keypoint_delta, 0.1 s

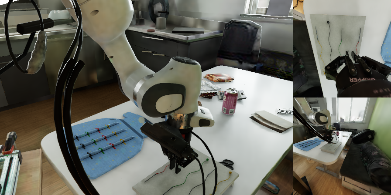R 89 501 534, -2 100 0, -68 -1 73, 20. Camera 572, 0 44 90, 100 0 0

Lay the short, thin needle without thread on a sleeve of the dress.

R505506501505500496500500504
